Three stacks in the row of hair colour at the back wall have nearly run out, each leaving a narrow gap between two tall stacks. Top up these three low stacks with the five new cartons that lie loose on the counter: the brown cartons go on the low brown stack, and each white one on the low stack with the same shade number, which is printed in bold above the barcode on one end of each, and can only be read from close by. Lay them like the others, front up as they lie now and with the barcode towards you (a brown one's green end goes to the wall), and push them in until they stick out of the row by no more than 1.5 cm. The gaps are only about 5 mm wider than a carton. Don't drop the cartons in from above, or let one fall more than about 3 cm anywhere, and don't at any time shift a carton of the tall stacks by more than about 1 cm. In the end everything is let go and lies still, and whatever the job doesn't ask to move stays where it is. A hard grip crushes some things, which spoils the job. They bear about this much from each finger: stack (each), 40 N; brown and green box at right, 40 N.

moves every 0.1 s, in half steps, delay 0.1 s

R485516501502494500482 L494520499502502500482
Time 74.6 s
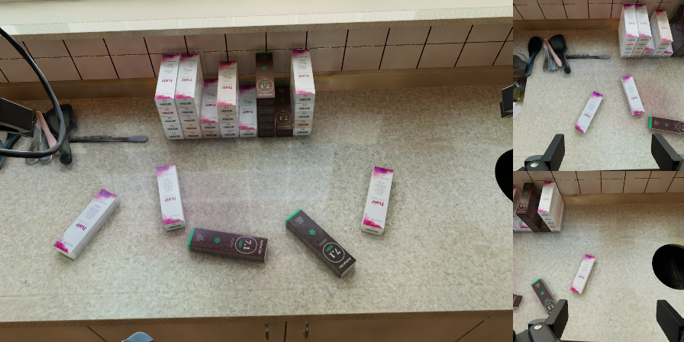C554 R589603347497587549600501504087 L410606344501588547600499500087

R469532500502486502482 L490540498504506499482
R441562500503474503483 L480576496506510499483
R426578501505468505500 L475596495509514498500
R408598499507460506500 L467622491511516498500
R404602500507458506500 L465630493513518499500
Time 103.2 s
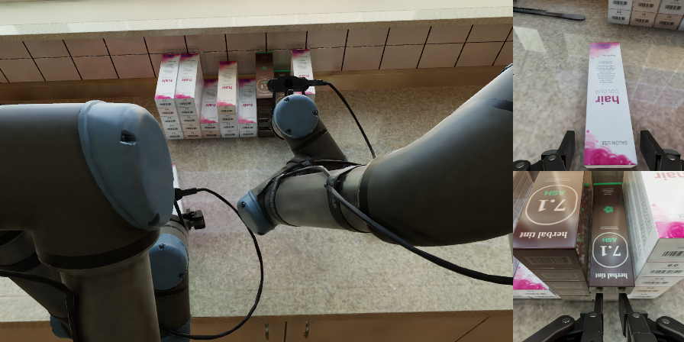C554 R512693423500577564600500501025 L446706368483570569597500524061

R513484392500500500539 L502502500500500500460
R539486373502508500526 L502480500498500500460
R560494374506516499514 L500460500498498500460
R580500374506522499500 L512432511500504500460
R582500376506520499500 L522426521502508500490
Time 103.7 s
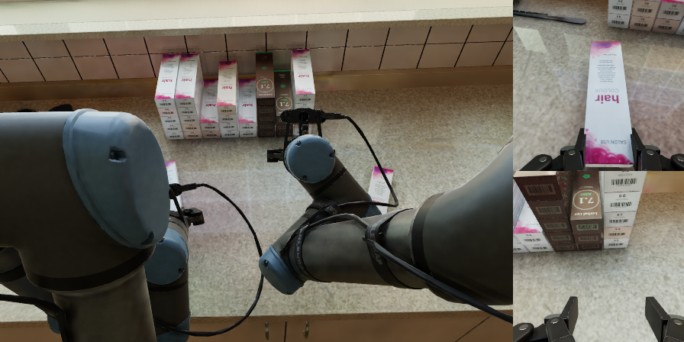C554 R521692397504576565600499495070 L447702368483571568597500524044

R585500377506520501500 L554432554502520500490
R583502377506520499500 L578448578500526500490
R583506379506522499500 L585464590500530500490
R583512379506522499500 L576468584500528500490
R579524388506516501500 L547484569500516500490
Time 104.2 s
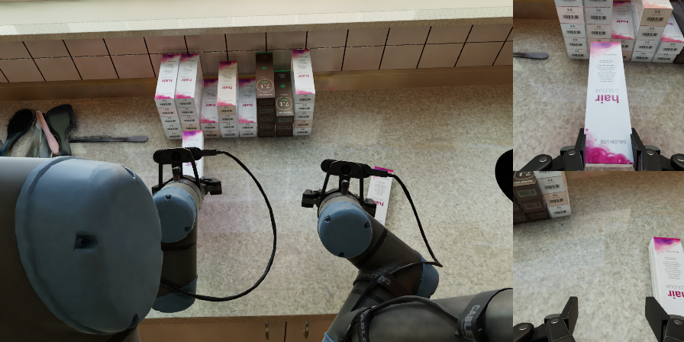C554 R543693366517572567597499476070 L462689384497571571600500504044

R573534395504512501500 L524496560500506500490
R554532421502508498500 L504504531
R539526441502508498500 L501502515
R518512471
R509506488
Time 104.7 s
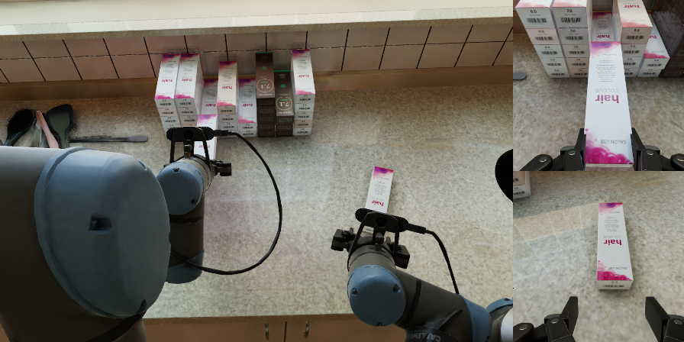C554 R554699349522571567595499469070 L465688392499571571600500502043

hold
hold
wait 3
L501500504
L498500508
L499500512
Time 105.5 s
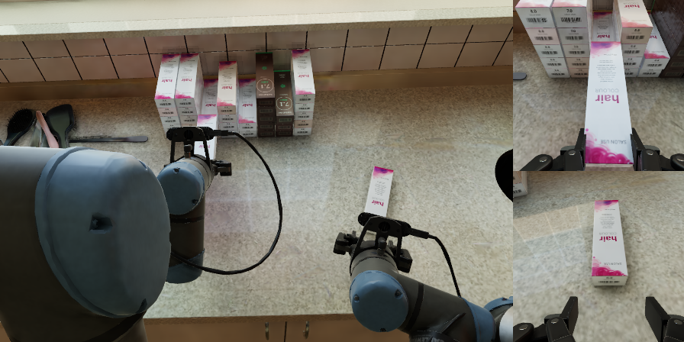C554 R555700349523571567595499469070 L465688392499571571600500502043

L498500512
L499500516
L498500518
L500500531
L498502538
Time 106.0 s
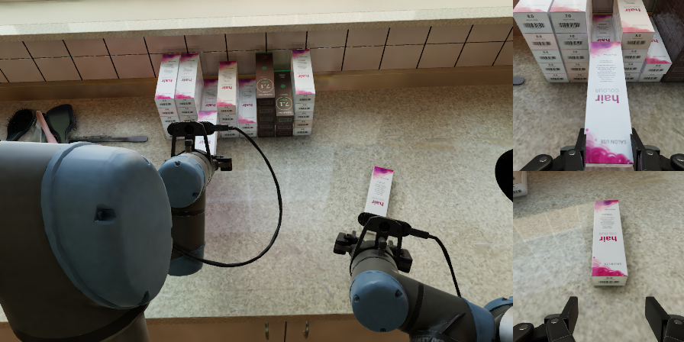C554 R555700349523571567595499469070 L465688396499571571600500502043

L497506561
L498508577502500500490
L498510594
L498510596
L496510585
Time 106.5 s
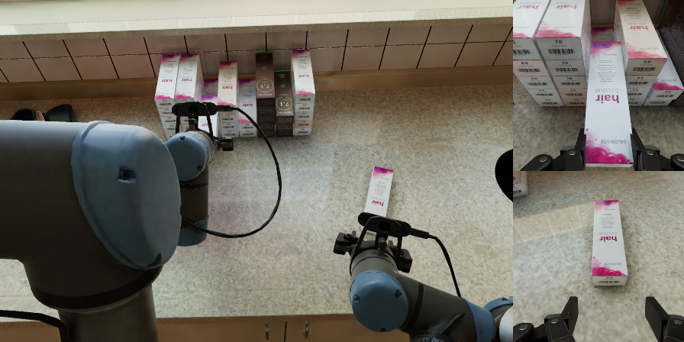C554 R555700349522571567595499469070 L465690414499570571600500502043

L497510573
L498508549
L499504535
L497502514
L497502505
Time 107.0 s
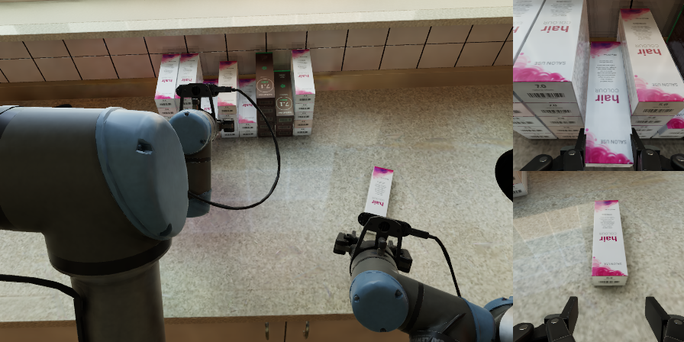C554 R555700349522571567595499469070 L465691425499570571600500502043

hold
hold
hold
L498500500500498500514
L498500500500498500512
L500502480500498500512
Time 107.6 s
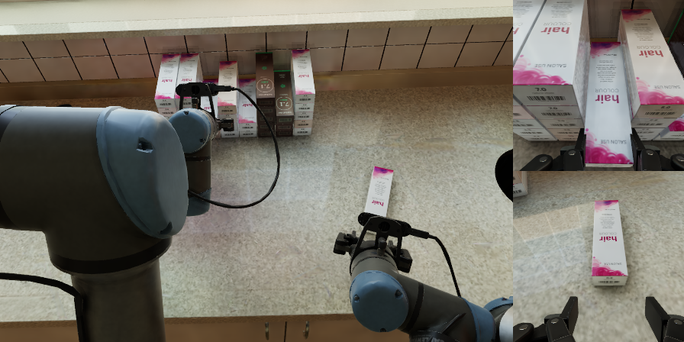C554 R555700349522571567595499469070 L464691425498570571600500502045

L503504458500500500509
L504504444
L501500445
L501500465
L501498486
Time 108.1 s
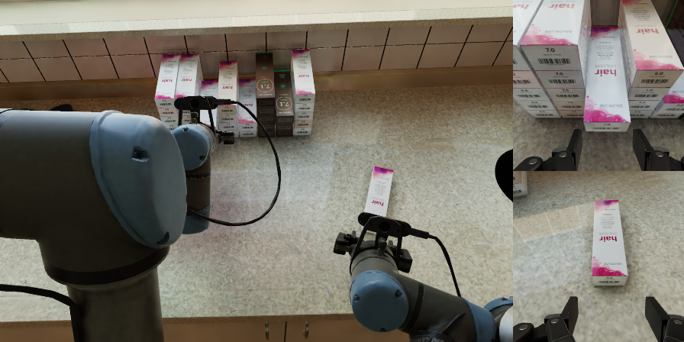C554 R555700349522571567595499469070 L464692415498570571600500503055

hold
hold
hold
R505504515 L500498502500500498462
R510510529 L499500506500500498462
R517518546 L498500518500500500462
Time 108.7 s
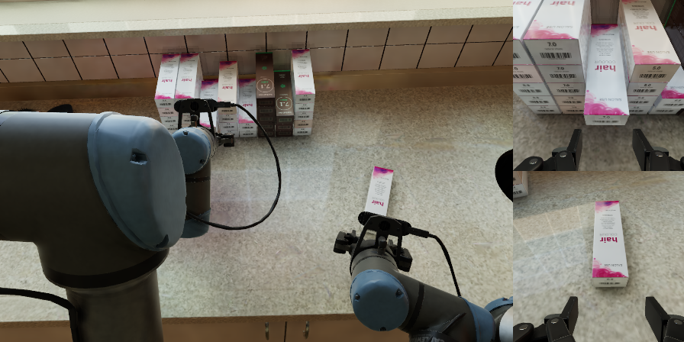C554 R555700351522571567595499469070 L465692415499570571600499503039

R519522555 L498500528502500500478
R518522551 L500500541500500500494
R514518542 L501502545
R510516531 L498500540
R508516528 L498502528
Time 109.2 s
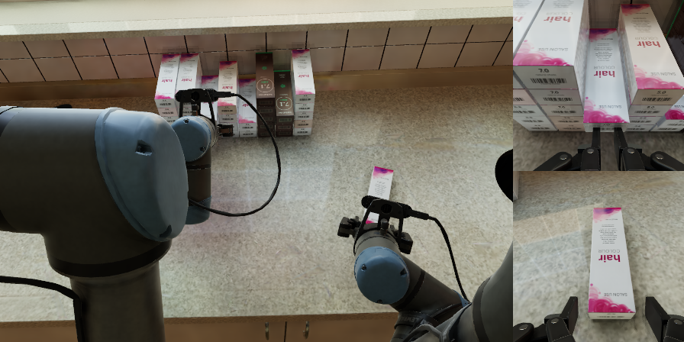C554 R559704361522571567595499469070 L465692423499570572600499503017

R505512515 L497502514
R502506509 L499504506
hold
hold
hold
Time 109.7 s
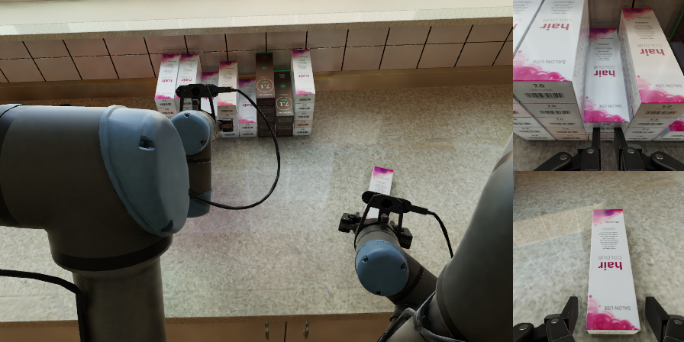C554 R559706363522571567595499469070 L465692425499570572600499503017

hold
R500502500500500502460 L500498482500500502540
R500502500500498502460 L499494465500500500540
R500500500500498500460 L496486432500500500540
R502500498500500498460 L494480413500500500539
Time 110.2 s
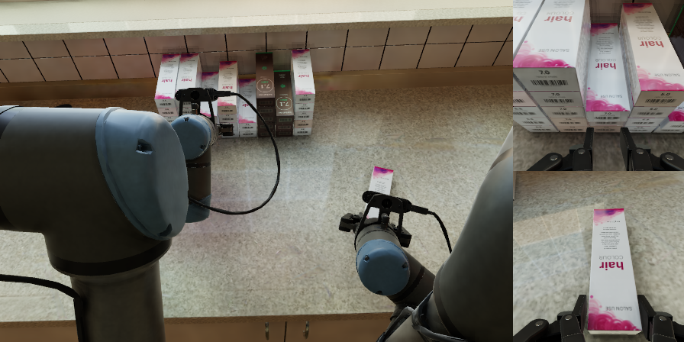C554 R559706364521571567595500469049 L464692421498570571600500503036

R502478498500500500460 L458470407498502502526
R500456498500500500460 L426462417494504501513
R476434507500496502460 L396456431492506500500
R454430515500494500490 L390458440490506500500
R405446531502488502490 L394462451492506500500
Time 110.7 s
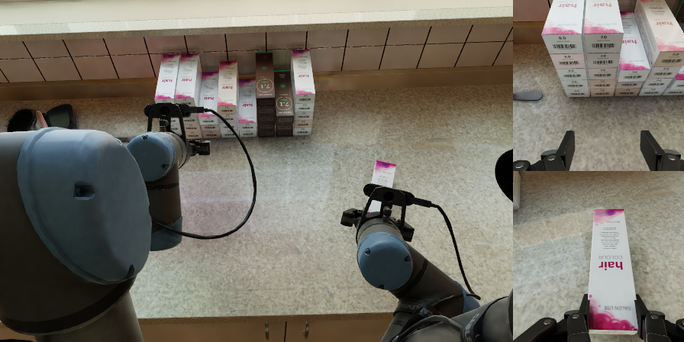C554 R556697364521571567596499471043 L448684401500574568600500499069

R377468539502484502490 L403464455492506498500
R355486549502480502490 L430472465494504499500
R355486549500480500490 L447478472
R353486546500480500490 L474490486
R353484546500480500490 L487496493
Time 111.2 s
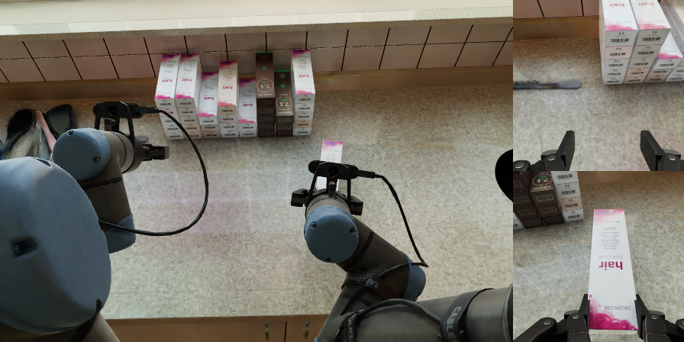C554 R526691375512571570599500484043 L432678393502576564600500497069

R353486546500480500490
R355486547500480500490
R368490545500480500490
R382492546500482500490
R424498549500488500490
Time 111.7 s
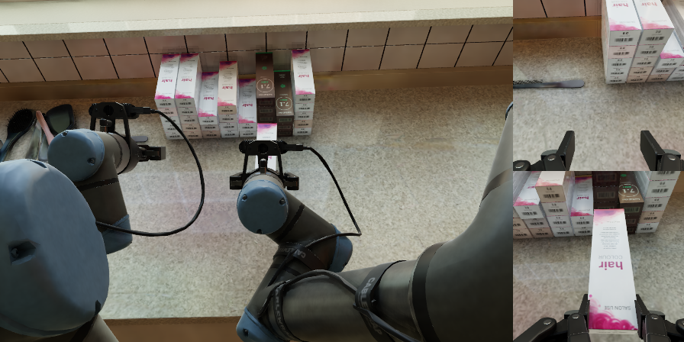C554 R497688384502571571600499498043 L432678393502576564600500497069

R456502552
R489504534
R493502515
hold
hold
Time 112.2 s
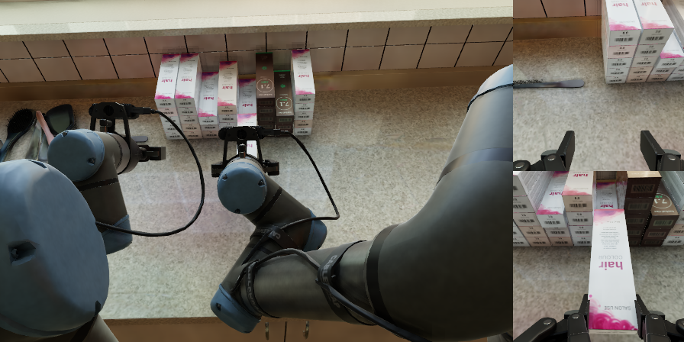C554 R489688392499571571600499501043 L432678393502576564600500497069

hold
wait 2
R501500504
R502500511
R501500515
R499498516
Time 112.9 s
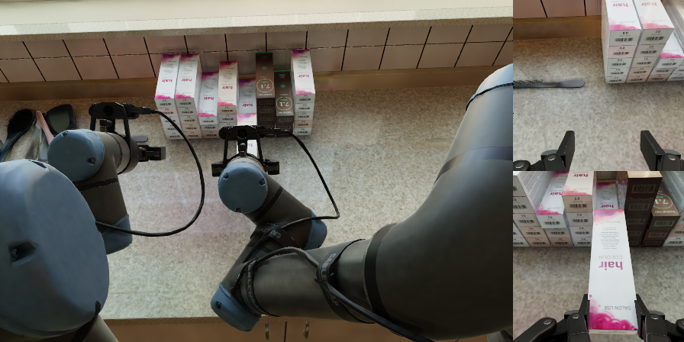C554 R490689393499571571600499502043 L432678393502576564600500497069

R499498516
R498498518
R500500529
R498500538
R499502561
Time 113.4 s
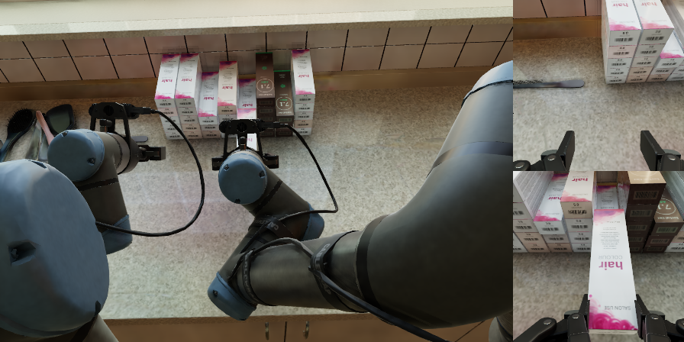C554 R489689397499571571600499502043 L432678393502576564600500497069

R498504577
R499506592
R498508596
R499510584
R501510572
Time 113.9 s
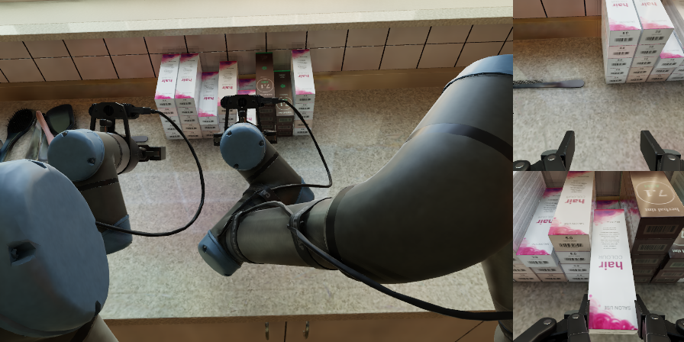C554 R489690418499571571600500502043 L432678393502576564600500497069

R500506547
R501504535
R499502514
R501500506
hold
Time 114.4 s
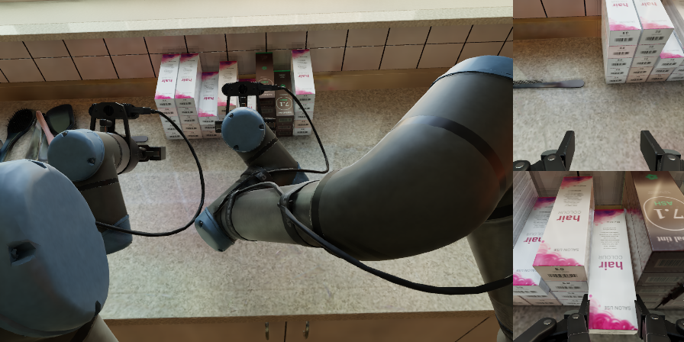C554 R489691424499571571600500502043 L432678393502576564600500497069

hold
R500498500500500500514
R500498500500500500513
R500502480500500500513
R500504459500500500508
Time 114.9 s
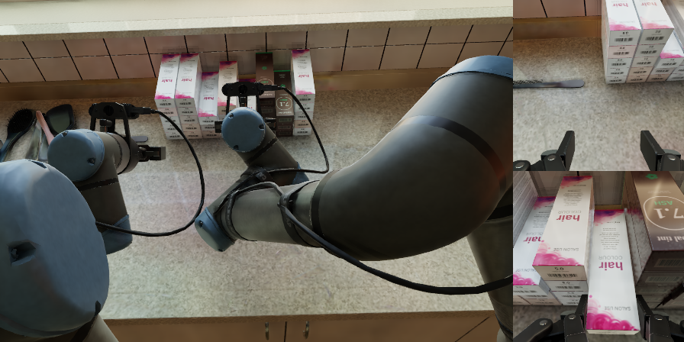C554 R489692424499571571600499502056 L432678393502576564600500497069

R500504443
R498502442
R498500463
R499498485
R500498500
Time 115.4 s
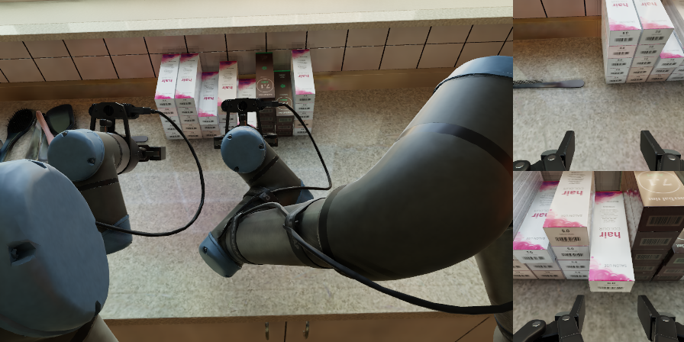C554 R489693414499571571600499502056 L432678393502576564600500497069

hold
R499500504500500502461
R501500506500500502461
R500500520500500500463
R500502531500500500479
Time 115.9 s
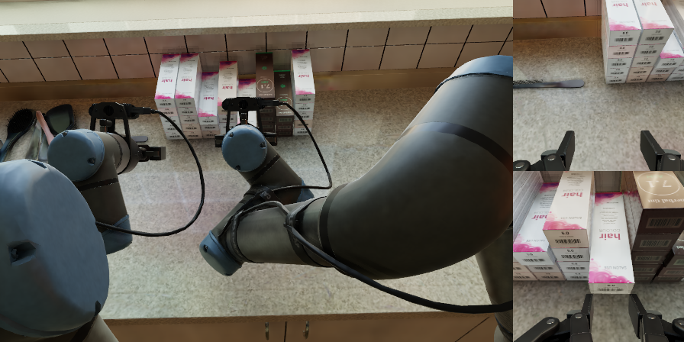C554 R489692415499571571600500502032 L432678393502576564600500497069

R499502545500500500494
R499502551
R501502545
R501504533
R501504516
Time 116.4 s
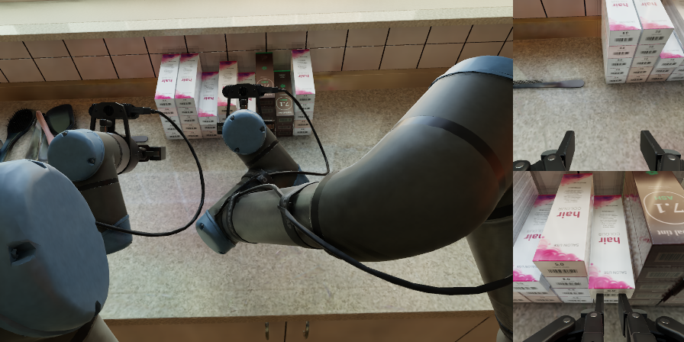C554 R489692424498571571600500502018 L432678393502576564600500497069

R500504508
R500502500
hold
hold
R501494486500500500540
R500486473500500500540
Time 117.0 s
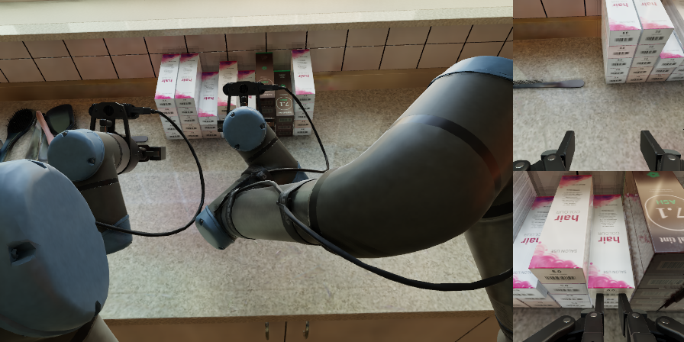C554 R489692425499571571600500502018 L432678393502576564600500497069

R501472449500500500540
R499462436500500500538
R499456426500500500526
R499454428500500500514
R500464441
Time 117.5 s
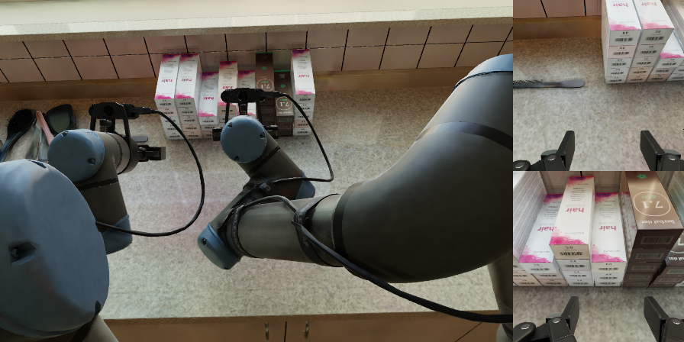C554 R489686413499571570600500502069 L432678393502576564600500497069

R499470455
R499484475
R500492490
hold
hold
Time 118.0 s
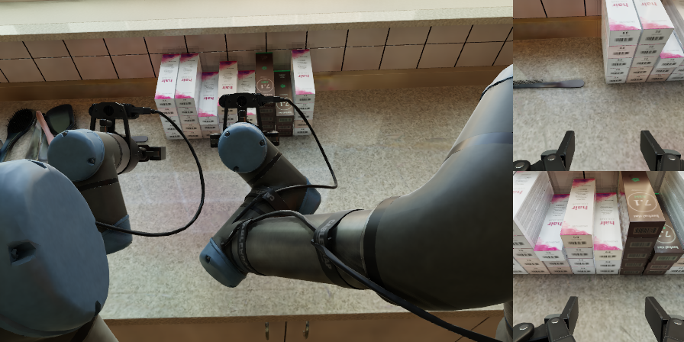C554 R489681406499571570600500502070 L432678393502576564600500497069

hold
hold
hold
hold
hold
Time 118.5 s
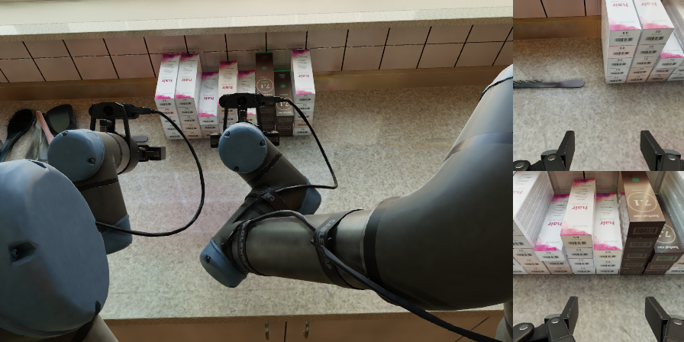C554 R489681406499571570600500502070 L432678393502576564600500497069

hold
hold
hold
hold
hold
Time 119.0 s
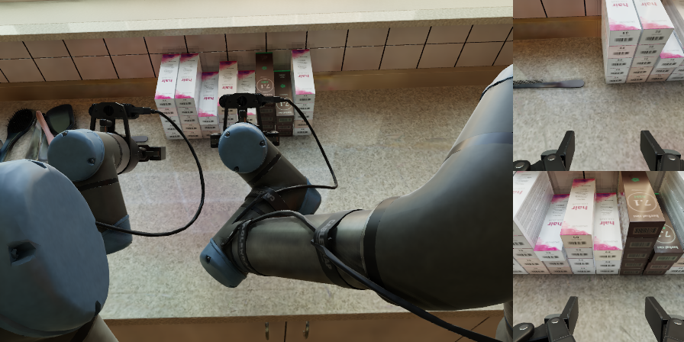C554 R489681406499571570600500502070 L432678393502576564600500497069

done
